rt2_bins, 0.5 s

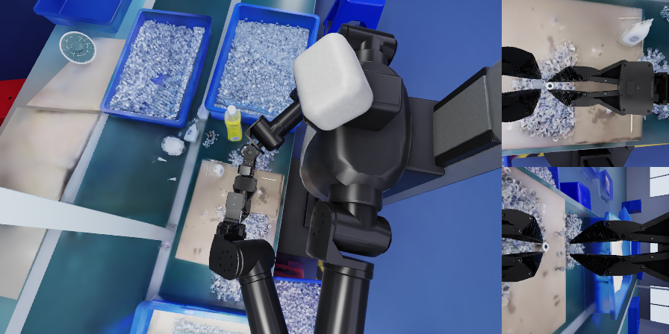R 257 205 76, 1 94 -34, 100 -2 -1, 12. L 260 231 130, 0 -29 -96, -100 0 0, 13. Camera 192 299 1047, 6 -30 -95, -98 -19 0

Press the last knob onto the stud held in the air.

0 129 129 128 128 128 128 255 128 128 128 128 128 128 255
